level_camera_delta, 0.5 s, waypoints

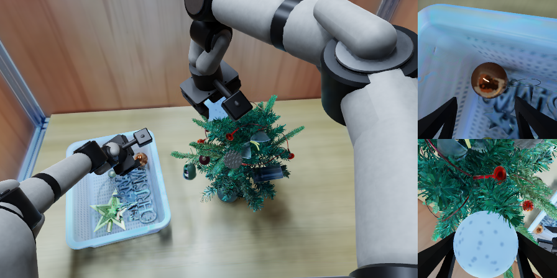R 24 494 493, 20 97 16, -79 26 -56, 57. L -226 811 582, 24 84 48, 51 31 -80, 59. Camera 882, 1 78 63, 100 -1 0

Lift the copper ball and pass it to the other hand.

R505505509533544499490 L512528513500501500499
